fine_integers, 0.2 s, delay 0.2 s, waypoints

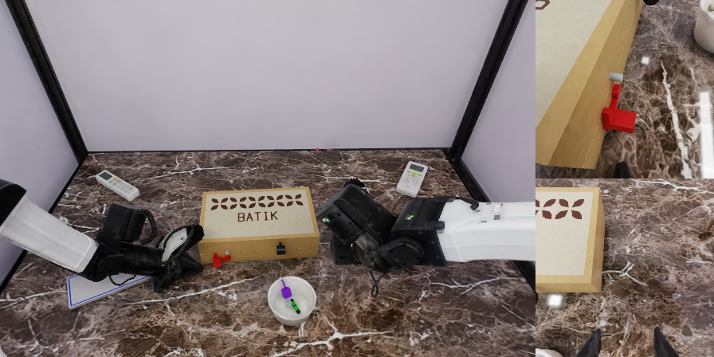R 282 -152 128, 71 3 -70, 4 -100 0, 38. L 300 156 13, 25 -78 -58, -95 -31 1, 0. Camera -169 -1 663, 76 0 -65, 0 -100 -1
28157,-15212,12831,-28859,-660,-12056,3810,29987,15561,1302,19353,-13961,9939,0

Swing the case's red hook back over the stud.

28140,-15331,13807,-28660,-919,-12239,3796,30386,15074,1504,19545,-13854,10084,0
